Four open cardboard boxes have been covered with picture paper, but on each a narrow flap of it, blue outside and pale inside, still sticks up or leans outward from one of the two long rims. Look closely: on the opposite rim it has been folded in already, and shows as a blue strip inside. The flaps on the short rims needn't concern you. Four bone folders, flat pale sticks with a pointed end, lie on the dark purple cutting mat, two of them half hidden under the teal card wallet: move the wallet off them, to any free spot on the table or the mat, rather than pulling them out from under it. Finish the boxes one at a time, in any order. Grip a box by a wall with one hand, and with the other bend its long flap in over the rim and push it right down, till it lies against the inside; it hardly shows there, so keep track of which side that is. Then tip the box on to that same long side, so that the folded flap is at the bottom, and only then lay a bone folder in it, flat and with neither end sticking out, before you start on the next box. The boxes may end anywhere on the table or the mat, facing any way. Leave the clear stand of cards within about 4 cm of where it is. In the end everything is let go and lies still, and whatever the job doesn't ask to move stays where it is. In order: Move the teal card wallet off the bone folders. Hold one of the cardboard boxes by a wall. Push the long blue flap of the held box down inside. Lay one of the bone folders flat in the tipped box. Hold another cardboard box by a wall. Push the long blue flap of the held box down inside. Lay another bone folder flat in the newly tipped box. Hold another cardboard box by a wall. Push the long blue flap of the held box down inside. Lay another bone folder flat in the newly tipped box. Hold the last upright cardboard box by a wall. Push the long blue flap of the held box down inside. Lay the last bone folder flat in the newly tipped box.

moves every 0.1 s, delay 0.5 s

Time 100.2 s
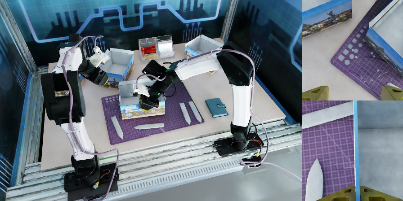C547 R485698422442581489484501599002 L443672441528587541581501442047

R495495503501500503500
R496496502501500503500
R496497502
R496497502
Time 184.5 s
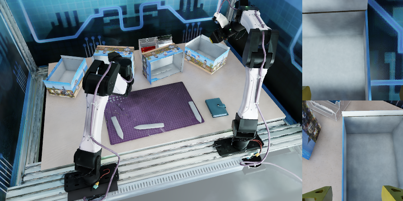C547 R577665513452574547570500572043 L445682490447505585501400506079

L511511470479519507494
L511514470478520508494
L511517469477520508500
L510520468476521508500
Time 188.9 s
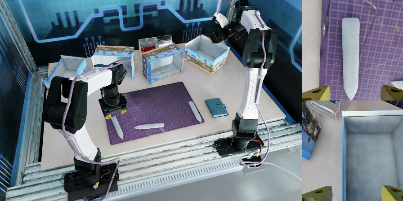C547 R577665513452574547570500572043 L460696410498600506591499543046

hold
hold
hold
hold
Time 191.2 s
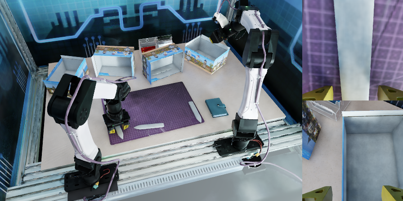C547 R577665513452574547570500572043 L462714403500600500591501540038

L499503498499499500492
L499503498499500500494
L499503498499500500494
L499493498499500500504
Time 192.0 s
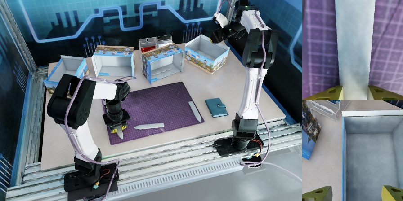C547 R577665513452574547570500572043 L462714403499600500591500542022

L500484501
L500484501
L501484501
L501486502
L501491502
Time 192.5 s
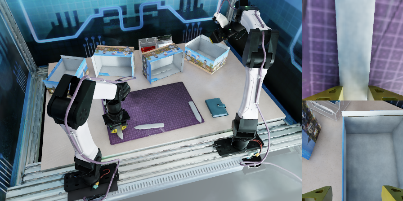C547 R577665513452574547570500572043 L462714403499600500591501542022

L500496501
hold
hold
hold
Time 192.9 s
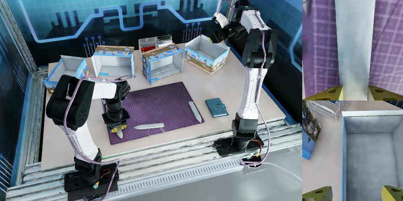C547 R577665513452574547570500572043 L462711403499600500591501542022

hold
L500480506502498499500
L499461510504496498500
L497464522509491495500
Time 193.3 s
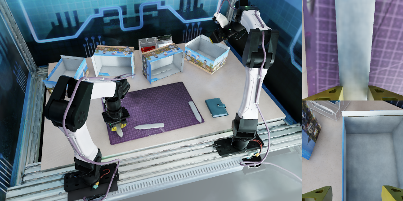C547 R577665513452574547570500572043 L462710402499600500591501542022

L493478529511486493500
L489498531510483492500
L492505539511482491500
L496505547515482490500
L497507552517481489500
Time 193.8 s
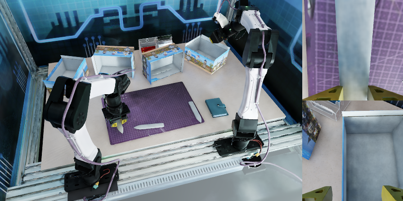C547 R577665513452574547570500572043 L463703406502600504590497543022

L497507554518481489500
L496508555518481489500
L495509554518481489500
L494510553518481488500
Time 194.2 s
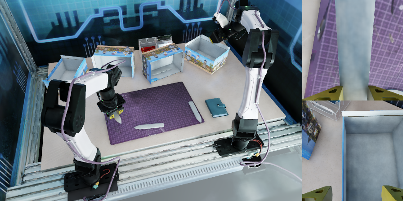C547 R577665513452574547570500572043 L460698414507599514582487556022

L494510553518480488500
L494509553519480488500
L494507554520480488500
L493505554520480488500
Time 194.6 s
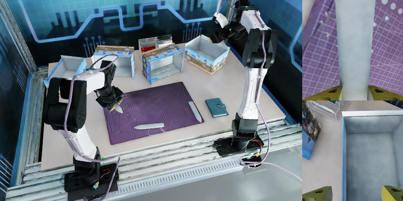C547 R577665513452574547570500572043 L458698427512594530568470567022

L491503555521480488500
L490503555521479488500
L491501542517484492500
L490500539516485493500
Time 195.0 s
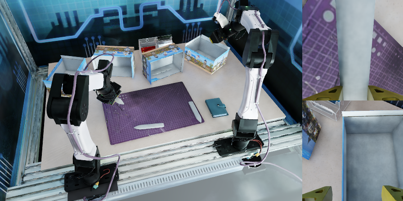C547 R577665513452574547570500572043 L456700441514588546551454573022

L489498537516485494500
L487499538516485495500
L487499531514487497500
L487495530514488498500
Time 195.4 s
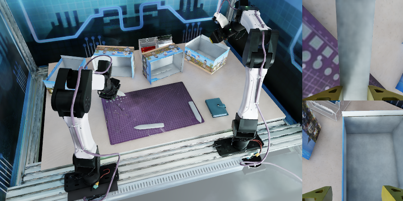C547 R577665513452574547570500572043 L455701454514579560533439573022

L487493529514489498500
L488494528513489498500
L488494526512490498500
L488493526512491499500
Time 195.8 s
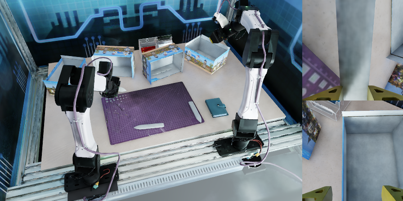C547 R577665513452574547570500572043 L455703461513573567520432571022

L489491527512491499500
L488491527513491499500
L489491525512491500500
L489491521511493500500
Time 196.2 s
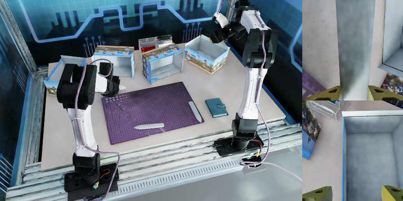C547 R577665513452574547570500572043 L454703465511570571513428568022

L490491519510494501500
L491491517509495501500
L491492516509495502500
L491493515508495502500
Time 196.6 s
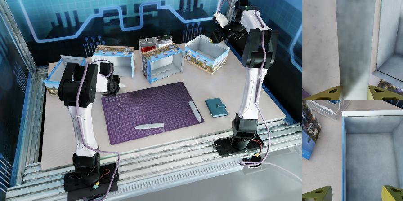C547 R577665513452574547570500572043 L453703468509567574508426566022

L491494515508496502500
L493493514508497501500
L495491512507498501500
L496489509507498500500
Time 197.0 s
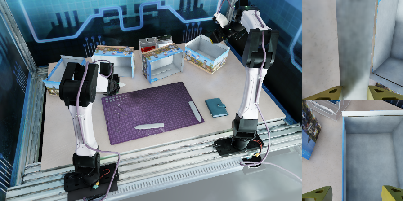C547 R577665513452574547570500572043 L453703469508565575506424565022

L499491507505499500500
L500495504
hold
hold
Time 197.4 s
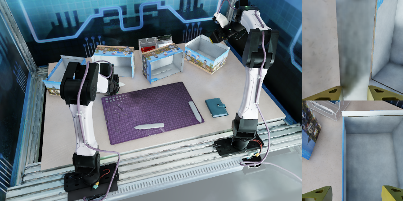C547 R577665513452574547570500572043 L451704471505564577506423564022

hold
L500502499
L500502499
L500502499
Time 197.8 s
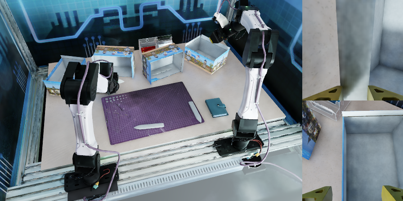C547 R577665513452574547570500572043 L451701473504560580505420559022

L501502499
L501502499
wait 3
L502502512
L503504524
L504506534
L503508534
L503510531497500500500
L503512530496500500500
L503513529496500500500
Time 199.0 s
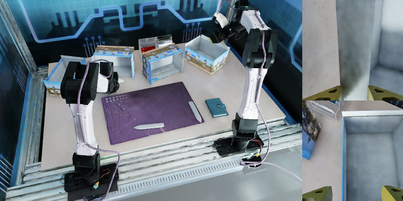C547 R577665513452574547570500572043 L451701476504559581505419559022

L503513526495500500500
L502513515495500500500
L502512511495500500500
L501513509495500500500
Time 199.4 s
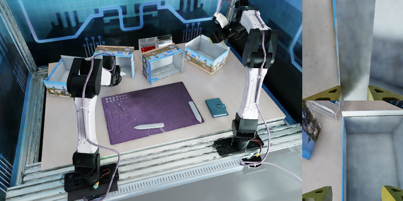C547 R577665513452574547570500572043 L452701489504557582505418556022

L502512511495500501500
L501512506495500501500
L501511503495500501500
L501511502496500501500
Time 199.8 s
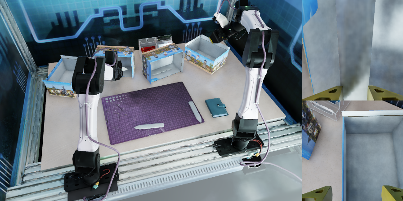C547 R577665513452574547570500572043 L453702499504556583504417556022

L501511504496500500500
L501511504496500501500
L501511504496500501500
L501511503496500501500
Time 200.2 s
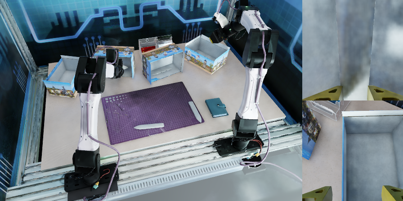C547 R577665513452574547570500572043 L453703504504557582504418557022

L501510500496500501500
L500510498496500501500
L500509496496500501500
L500508497497500500500
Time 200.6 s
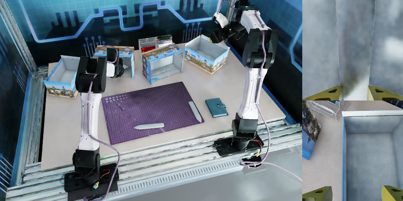C547 R577665513452574547570500572043 L453704506504557582504418557022

L501508496497500500500
L500508497497500500500
L500508497497500501500
L500506497
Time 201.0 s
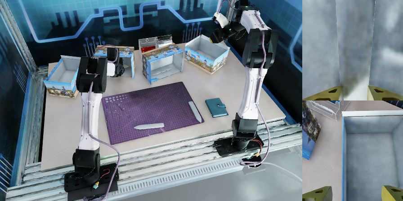C547 R577665513452574547570500572043 L453704508504557582504418557022

L501503498
hold
hold
hold
hold
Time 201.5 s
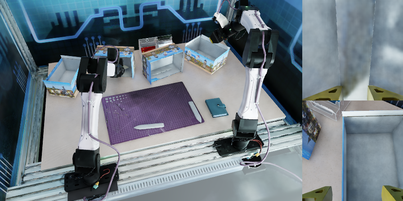C547 R577665513452574547570500572043 L453706507504559581504419559022

hold
hold
L500499500500500500514
L500499500500500500513
L500499501500500500509
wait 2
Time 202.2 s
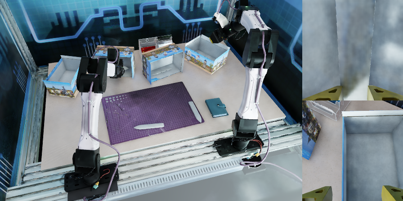C547 R577665513452574547570500572043 L453707507503560580505420560022

hold
L500502499
L500502499
hold
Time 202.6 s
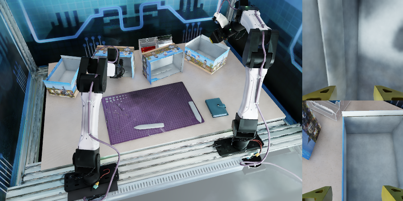C547 R577665513452574547570500572043 L453707507503560580505420560034

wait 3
R492513502499500499500 L500497493
R485526504498500498500 L499494488
R479536506497500497500 L498492482
R476540510498501496500 L498484473
R477542514498502495500 L498476467
R481546516498503495500 L498471467503500500500
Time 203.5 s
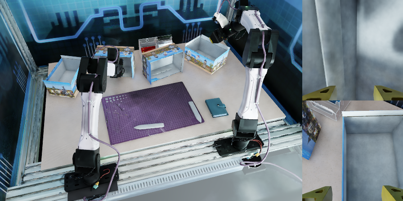C547 R577665513452574547570500572043 L453706507503560580505420560034

R485548517498503496500 L497464466505500499500
R487546516498503496500 L497461465507500499500
R489541516499503497500 L498461466507500499500
R491537516500503497500 L499462469508501499500
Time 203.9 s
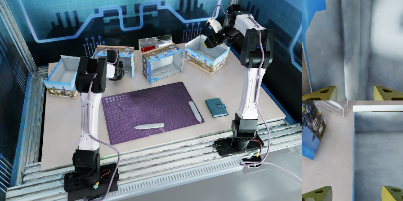C547 R570673512452576543568501573043 L453709501503563578505422563033

R492533514500503498500 L499465473508501499500
R494530513500503498500 L499469475507501499500
R495527511500503498500 L500472479507501500500
R496525509 L500475482506501500500
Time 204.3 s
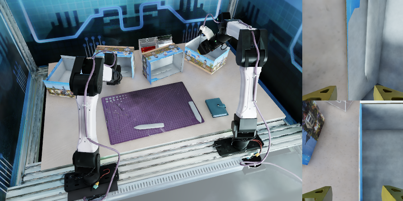C547 R565685515454579541568501574043 L452705489503566576505424565033

R496522507 L500478487506501500500
R497518505 L500481493506501500500
R498516504 L501484496505501500500
R498515503499502499494 L501485496505501500500
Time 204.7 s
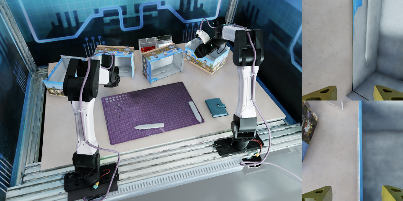C547 R562692518455579541568501573043 L451699480503564576504423564033

R499515502498502498494 L501485496505501500500
R499515502498502498488 L500486496505501500500
R499513501498501499488 L501486499505501500500
R499508501499501499488 L501489501504501500500
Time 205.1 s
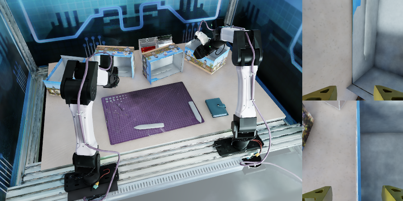C547 R562695519455579542569500573043 L451697477503564577504423563033

R500503501500501500488 L501494501
R500500501500500500488
R500499500500500500489
R500499500500500500491
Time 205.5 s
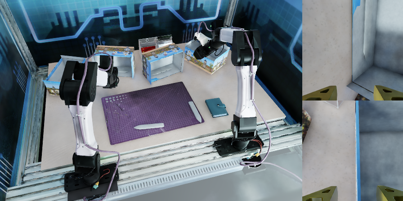C547 R561697520456579542569500572031 L451695475503562578504422562033

R500499500500500500493
R500499500500499500495
hold
hold
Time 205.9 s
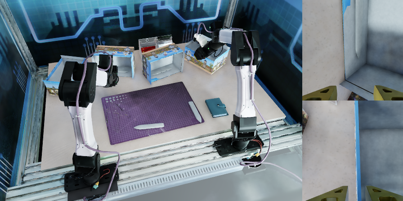C547 R561699520457580542570500571013 L451693476503560580505420560033

hold
R500496499500499500504
R500493499
R500490499
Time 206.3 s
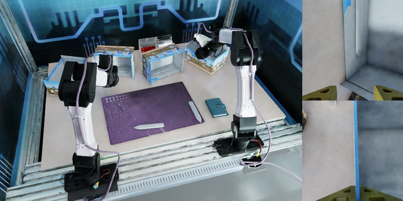C547 R561699520457580542570500571002 L451693476503560580505420560033

R500487499
R500484499
R499482499
R500483500
R499484501
R499485502
R499485502
R499485502
R499485502
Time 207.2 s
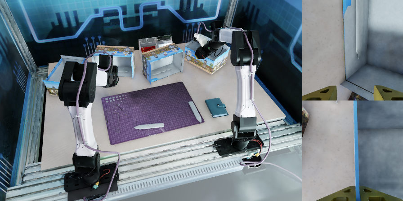C547 R562698519457581541570501571002 L451693476503560580505420560034

R499486503
R499487503503500501500
R499489503503500501500
R499491502
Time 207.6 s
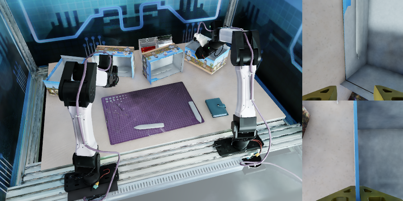C547 R562698519457581540570501571002 L451693476503560580505420560034

R499491502
R499491502
R499491502
R499491502
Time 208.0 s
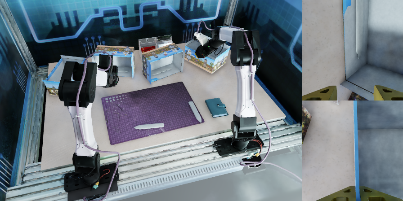C547 R562696519457581540570501571002 L451693476503560580505420560034

R499491502
R500492502
R499493502
R499495502
R500498501
R500500501
hold
R503489492501499500500 L503498499501504502500
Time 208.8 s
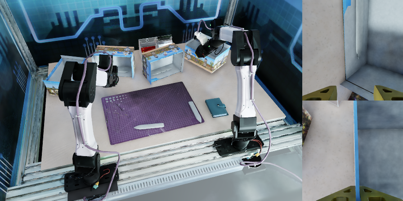C547 R562695519457581541570501571002 L451693476503560580505420560034

R507478483 L505495497501509505500
R511469474500498500500 L508492495502513507500
R510479474498498500500 L507494496501511506500
R513491466495496499500 L507495495501512507494
R518506458491496498500 L507498494500513507494
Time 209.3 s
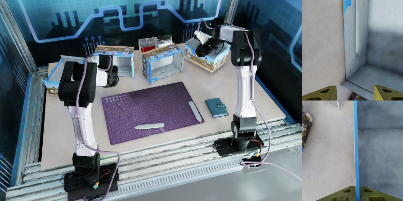C547 R561694519457580542570500571002 L451693476503560580505420560034

R523511449489495498500 L508497492500515509500
R519512460490496498500 L505498493500512507500
R517509459493494498500 L505498493500512507500
R515510455494492499500 L505499493499513507500
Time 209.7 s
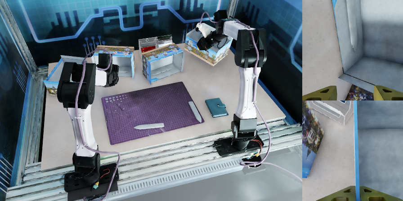C547 R561679516455575548568495573002 L453690475508558581515419557033

R517514446492491499500 L505499492499514508500
R515514457492493499500 L503499494499511507500
R513514457493492499500 L504497494500512507494
R512516453493489499500 L505495495501513507494
